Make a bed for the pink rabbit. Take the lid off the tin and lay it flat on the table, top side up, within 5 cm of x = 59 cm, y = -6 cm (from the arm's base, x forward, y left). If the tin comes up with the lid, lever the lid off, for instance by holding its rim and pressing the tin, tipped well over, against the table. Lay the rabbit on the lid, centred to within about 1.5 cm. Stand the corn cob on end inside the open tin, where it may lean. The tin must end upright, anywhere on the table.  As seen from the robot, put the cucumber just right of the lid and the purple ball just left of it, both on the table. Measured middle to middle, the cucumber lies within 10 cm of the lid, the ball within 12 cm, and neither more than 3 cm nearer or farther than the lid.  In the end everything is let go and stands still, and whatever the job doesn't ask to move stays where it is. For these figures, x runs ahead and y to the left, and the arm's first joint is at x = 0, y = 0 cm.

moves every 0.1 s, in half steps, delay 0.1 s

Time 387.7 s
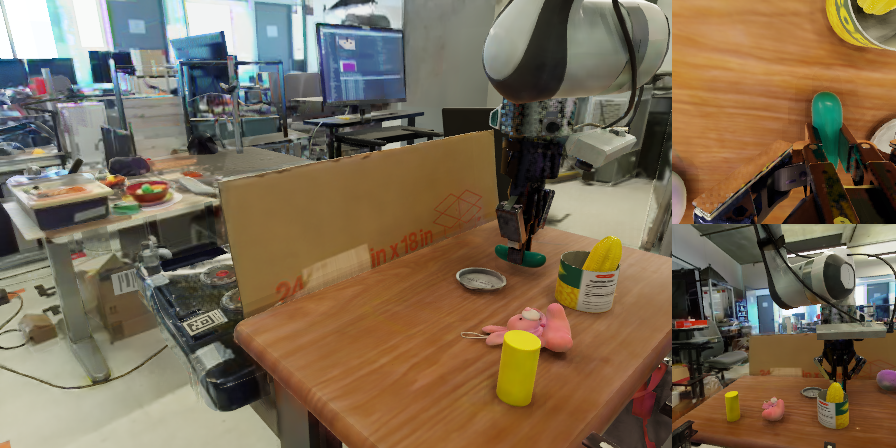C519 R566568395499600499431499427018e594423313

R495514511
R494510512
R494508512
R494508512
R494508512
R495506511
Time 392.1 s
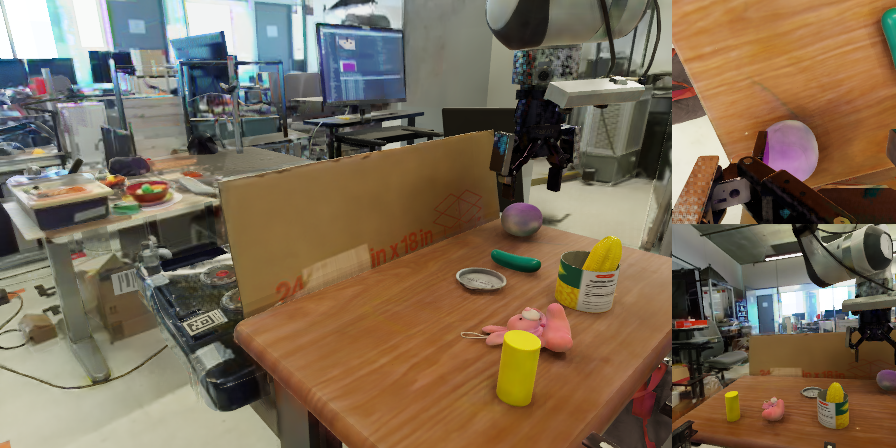C519 R579553421502600500406502466088e596427318

R504506551501520504500
R502506545501516504500
R500508539499514503500
R501506536499512503500
R501506536499512503500
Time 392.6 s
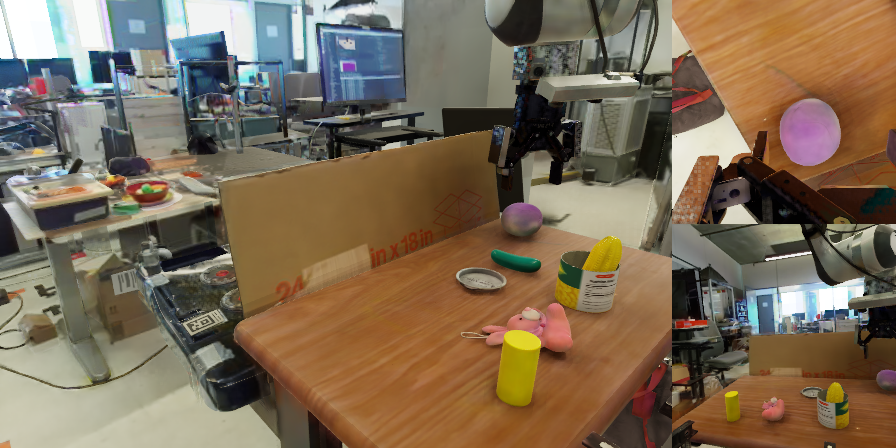C519 R581551426502600500403502475088e597431321

R499506534499512506500
R501506533499512506500
R502508530501510504500
R498510526499508503500
R496512519499504503500
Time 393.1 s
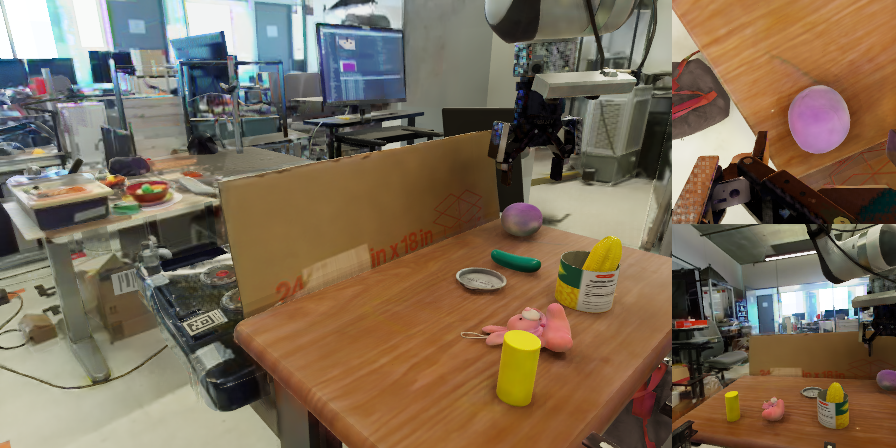C519 R583551429502600500402502481088e597433322

R493512517
R493510515
R495510513
R495510513
R496510512
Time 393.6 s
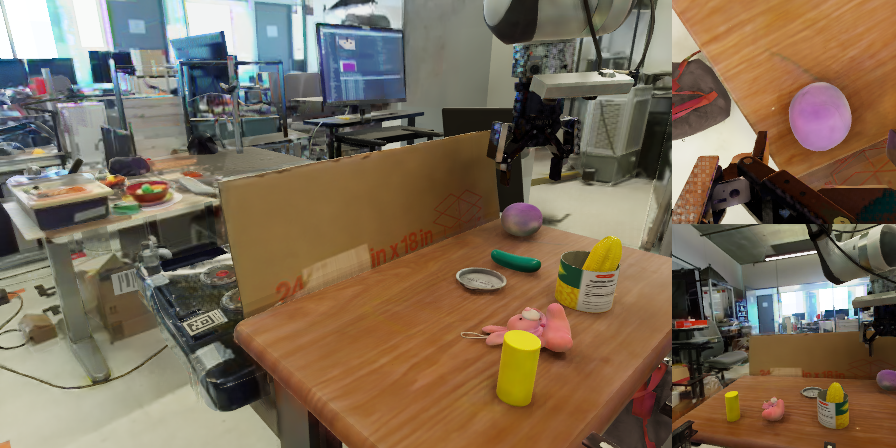C519 R582551430502600500402501481088e597434323

R497508509
R496504505
R497500502
R494498499
R496498498
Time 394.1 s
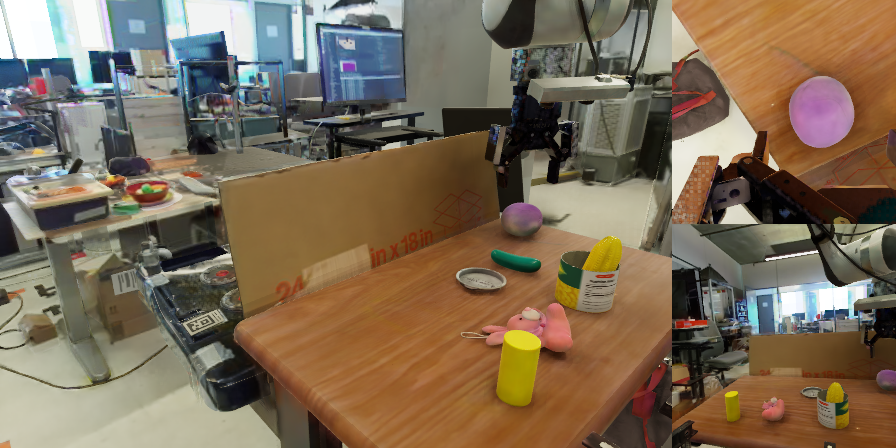C519 R582552432501600500402501482088e597436324

hold
hold
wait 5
R501516497500490500500
R499534496500482500500
R502552496500478500500
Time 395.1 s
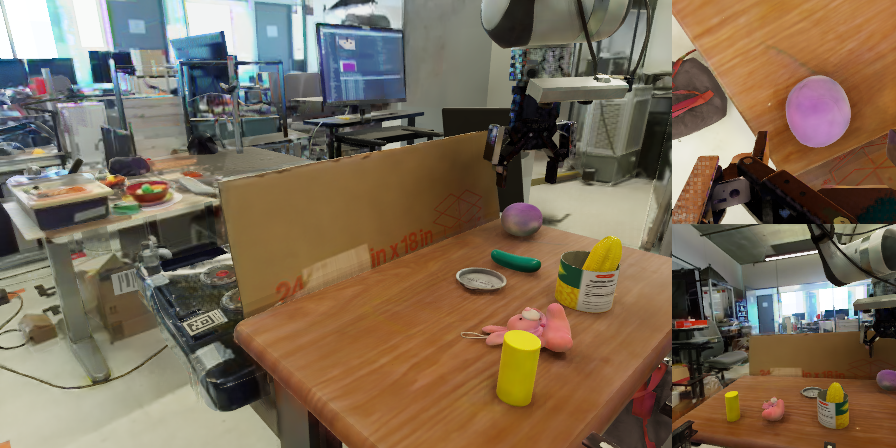C519 R581553431500600500402500480088e597436324

R504562499502480499500
R505560504504484499500
R506552508504488499500
R504542509504492499500
R502532511504494499500
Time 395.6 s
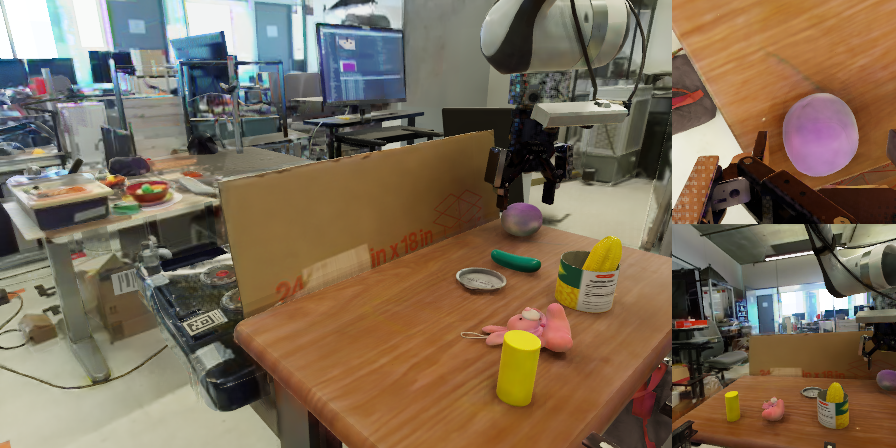C519 R581563429499600498404499472088e598440327

R500526514506494498500
R500522514506496498500
R500522514506496498500
R501524516504496499500
R501522516504496499500
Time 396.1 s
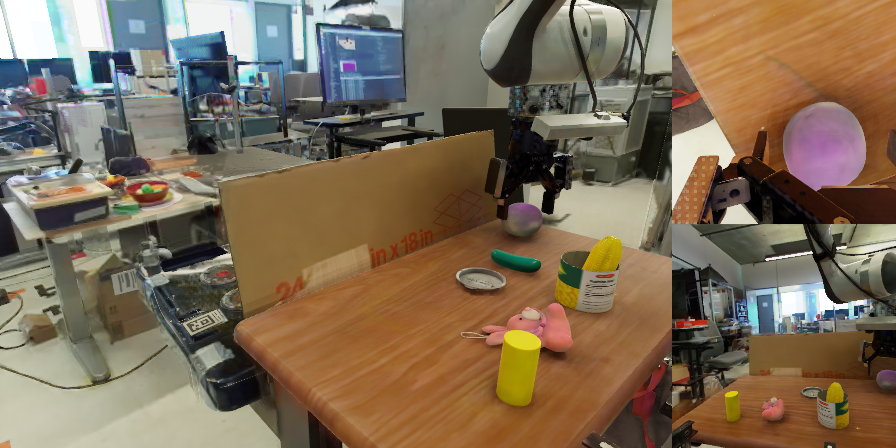C519 R581566429500600497404499471088e598442327

R500518517504496499500
R500512517506496498500
R500508517507496500500
R500508517507496500500
R500506514504496499500
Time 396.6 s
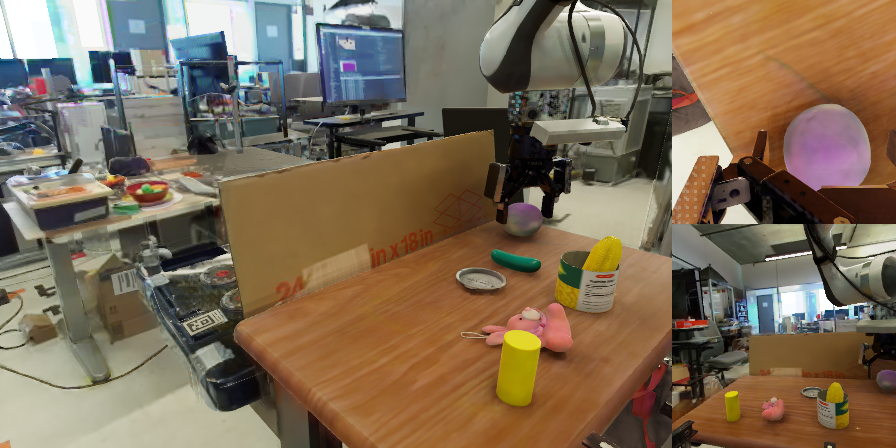C519 R581567429500600498404499471088e597443328

R501508512
R501506509
R502504506
hold
hold
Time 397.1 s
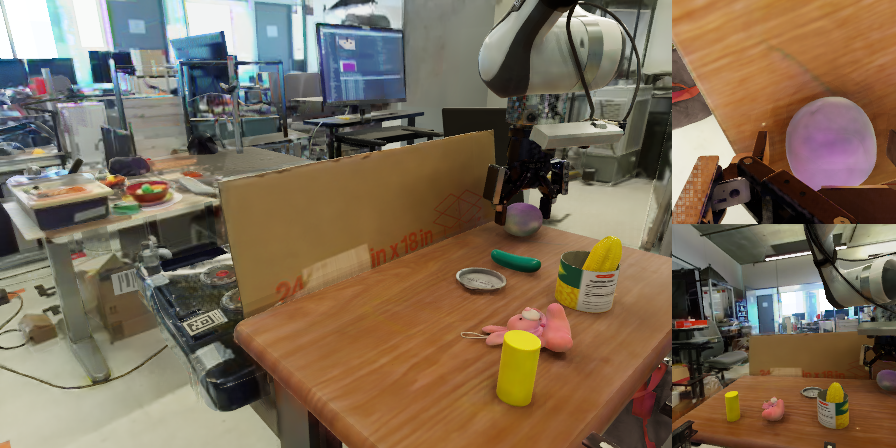C519 R581569431500600500405500470088e597444328

hold
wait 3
R501498497500500500460
R501498497500500500460
R501498497500500500460
R501498497500500500460
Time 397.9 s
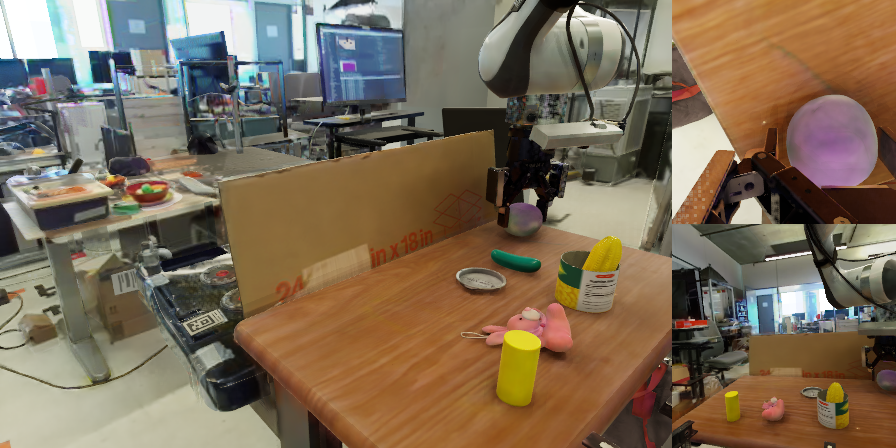C519 R581569431500600500405500470065e597444329

R501498497500500500460
R501498497500500500460
R501498497500500500460
R501498497500500500460
R501498497500500500460
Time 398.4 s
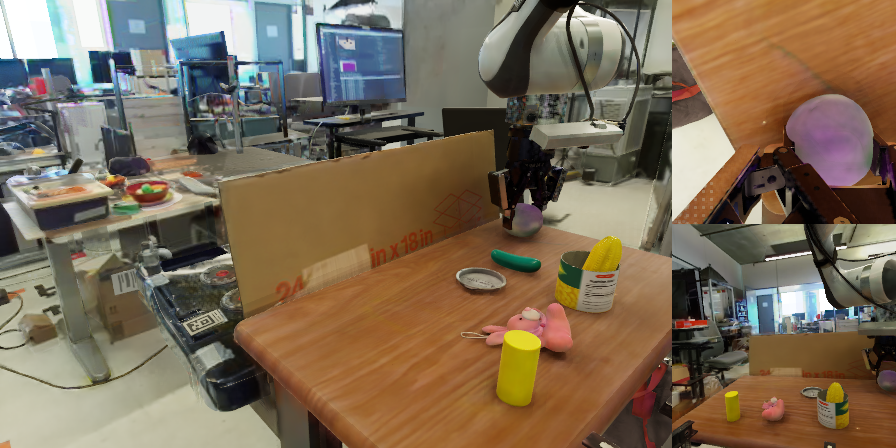C519 R581569431500600500405500470052e597443328

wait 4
R499474496
R499450496
R480432470500498500490
R462422446
R449442419498496497490
R441464404498496497490
